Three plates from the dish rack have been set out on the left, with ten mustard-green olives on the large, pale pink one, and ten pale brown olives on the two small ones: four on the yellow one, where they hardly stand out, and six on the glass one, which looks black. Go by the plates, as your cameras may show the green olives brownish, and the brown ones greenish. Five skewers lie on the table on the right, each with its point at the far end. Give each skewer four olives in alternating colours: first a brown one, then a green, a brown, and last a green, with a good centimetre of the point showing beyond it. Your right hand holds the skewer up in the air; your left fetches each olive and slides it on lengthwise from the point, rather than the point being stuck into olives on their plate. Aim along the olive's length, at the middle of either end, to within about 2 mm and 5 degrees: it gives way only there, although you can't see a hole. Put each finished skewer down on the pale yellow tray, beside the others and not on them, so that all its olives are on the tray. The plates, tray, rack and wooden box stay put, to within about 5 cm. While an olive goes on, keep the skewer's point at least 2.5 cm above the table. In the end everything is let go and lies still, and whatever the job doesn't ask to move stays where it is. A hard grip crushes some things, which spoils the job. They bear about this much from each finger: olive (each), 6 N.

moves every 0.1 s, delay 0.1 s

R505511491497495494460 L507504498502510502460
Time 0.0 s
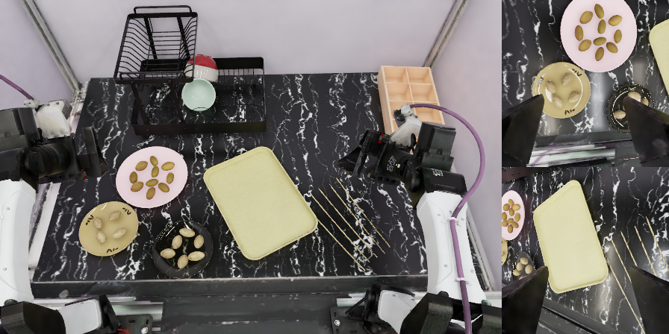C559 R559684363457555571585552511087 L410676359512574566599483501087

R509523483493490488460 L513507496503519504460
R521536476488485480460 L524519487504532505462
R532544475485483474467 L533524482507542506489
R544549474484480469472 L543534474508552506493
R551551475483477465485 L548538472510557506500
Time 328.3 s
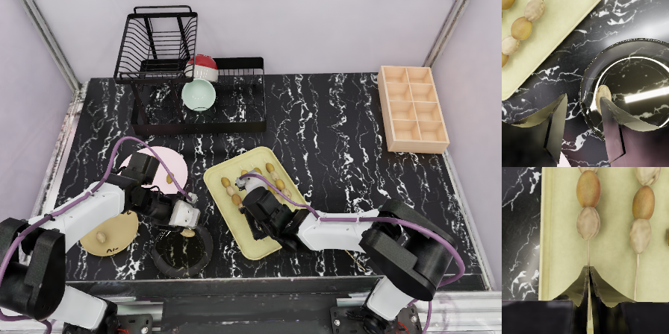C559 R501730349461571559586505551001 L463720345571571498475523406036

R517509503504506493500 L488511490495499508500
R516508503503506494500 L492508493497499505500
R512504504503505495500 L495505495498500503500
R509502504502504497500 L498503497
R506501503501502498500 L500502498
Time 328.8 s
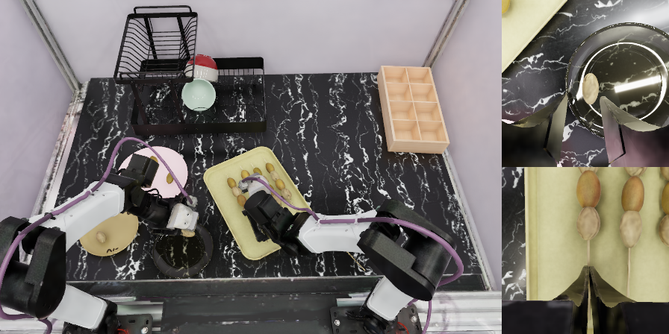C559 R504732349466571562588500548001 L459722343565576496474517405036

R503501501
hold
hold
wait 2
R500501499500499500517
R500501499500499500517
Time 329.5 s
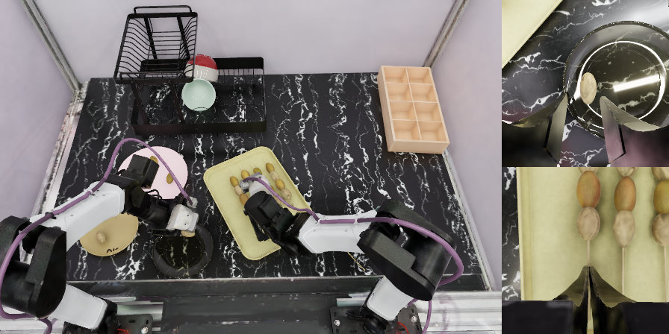C559 R505732349468570563588499547002 L459723343565576496474517405036

R500501499500499500514
R500501498
R500501498
R500501498
hold
R502502498499500498500
R503503497
R506501495497500497500
R508500493497500496500
R510492491496500495500
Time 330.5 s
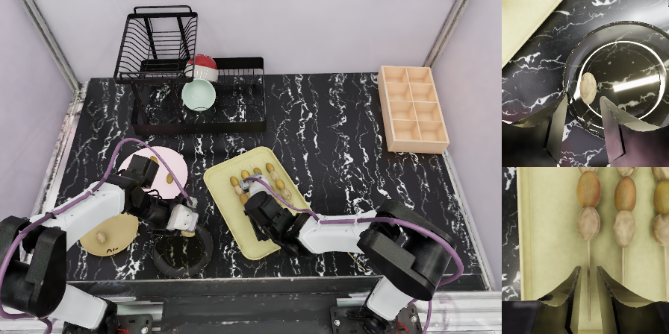C559 R505732349468571563588499547017 L459723343565576496474517405036

R509483490497500496500
R508471488497499497500
R506463487497497499500
R514465482494494497500
R524472477490492495500
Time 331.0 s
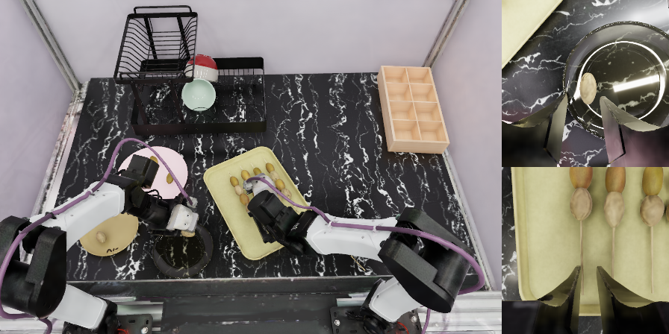C559 R509727345470574560588497547017 L459723343565576496474517405036

R544485471485490491500
R560494468482489488500
R573501467480489487500
R580509461478488485500
R582515458476487484500
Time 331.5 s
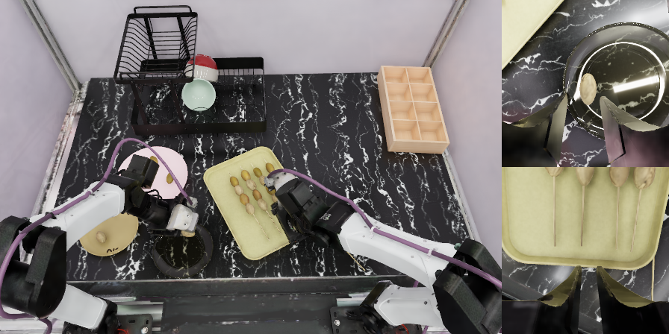C559 R526720339472583549585497553017 L459723343565576496474517405036

R581515458476486484500
R575514462478489486500
R571512465480491488500
R556514469481493491500
R544515473483494493500
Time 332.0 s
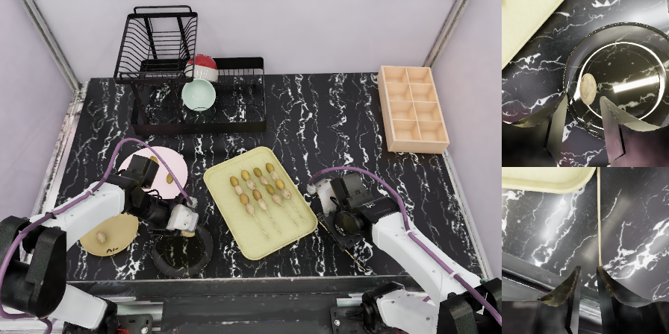C559 R557724331488595530584494555017 L459723343565576496474517405036

R525514477485493496500
R513514479487494498500
R504509483490495500500
R500506486493496501500
R499503489494498502500
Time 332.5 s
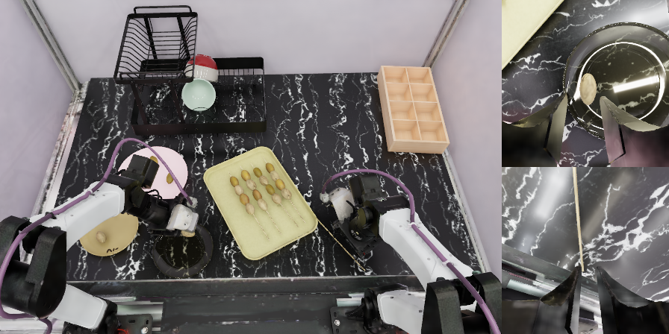C559 R566728327493598518581495558017 L459723343565576496474517405036

R499502489495499502500
R499501490495499502500
R499501490495499502500
R499501490495499502500
R498501492496499502500
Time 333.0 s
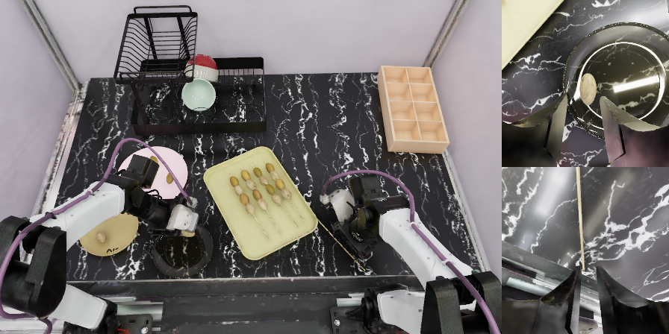C559 R566728326492598516581497559017 L459723343565576496474517405036

R499500495
R499500497
hold
hold
hold
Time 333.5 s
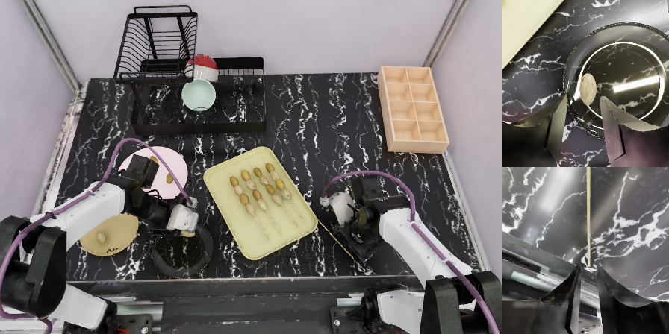C559 R566728324491599513580500560017 L459723343565576496474517405036

hold
R499501505502501500500 L500501501
R497503508 L500502502501500500500
R495507512 L500505502
R492511515503501500500 L500508502
R491514517504501500500 L500510503
R489515518505501500500 L501511505503500499500
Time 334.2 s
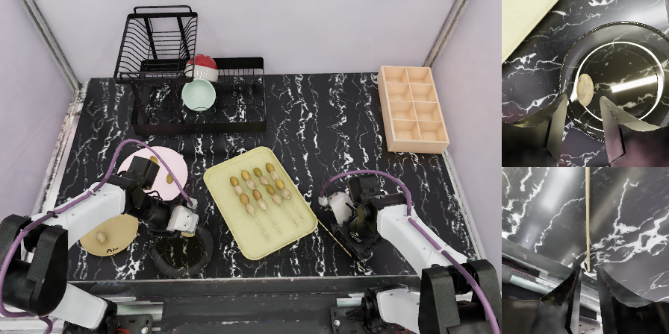C559 R565731325491599511580501560017 L459725342565576494474515405036

R491515515504501500500 L501511506504500499500
R493514513504502500500 L501511507504500499500
R496511510504502499500 L501511507504500499500
R497509508504502499500 L501511507503500499500
R498505507504502499500 L501509507503500499500
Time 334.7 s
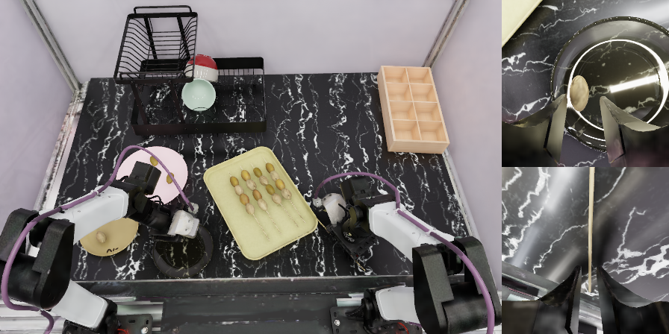C559 R563736327491599510580501561017 L459730341564576494474514405036

R498504507504502499500 L501507507503500499500
R498504507503501500500 L501503507504500499500
R498504507503501500500 L501501506504500499500
R498504507503501500500 L501500506503500499500
R498504507503501500500 L501499506503499499500
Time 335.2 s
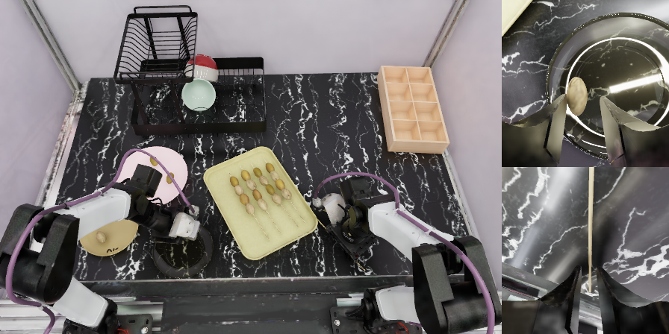C559 R563736327491599511580501560017 L459732341564576494474514405036

R498504507503501500500 L501499506503500499500
R498504507503501500500 L501499506503500499500
R498504507503501500500 L501499505
R498504507503501500500 L500499503
R498504507503501500483 L500499502501500500495
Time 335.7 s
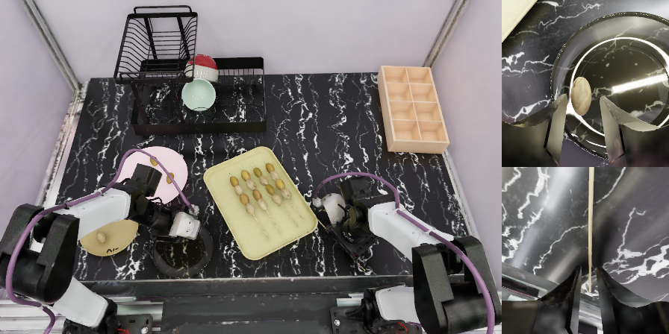C559 R563736327491599511580501560017 L459732342565576495474516405036

R498504507503501500483 L500499501500500500495
R497504505503501500490 L500500500500500500495
R496504503 L500500500500500500495
R496504503 L500500500500500500495
R496504503 L500500500500500500495
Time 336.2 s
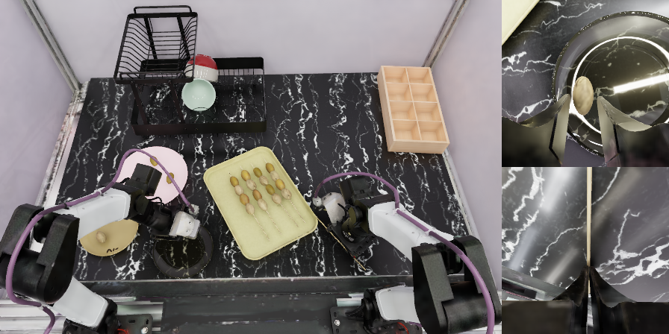C559 R564736328492599512580499560001 L459732343565576496474517405029

R497504503 L500500500500500500495
R497504503 L500500500500500500495
R496504503 L500500500500500500495
R496504503 L500500500500500500495
R496504503
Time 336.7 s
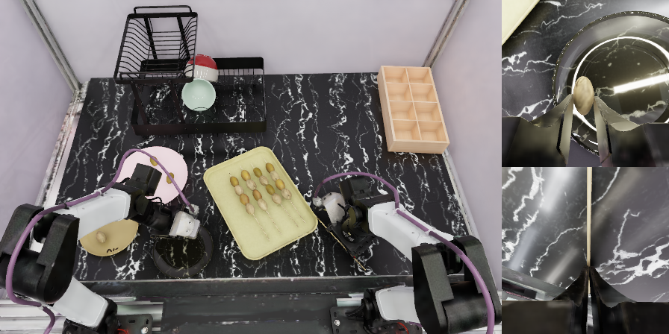C559 R564736328492599512580499560001 L459732343565576496474517405021

R497504503
R496504503
R497504503
R496504503
R497502504
R497501504502500501500
R498499507
R499497511
R501497516
R501496521503499502500
R501496527506498504500
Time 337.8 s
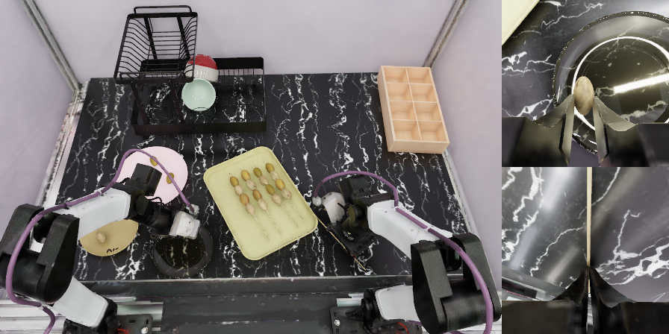C559 R564736328492599510580500560001 L459732343565576496474517405019

R500495531510497506500
R498493530519496511500
R497491528528495516500
R499490524535496520500
R500490520539497521500
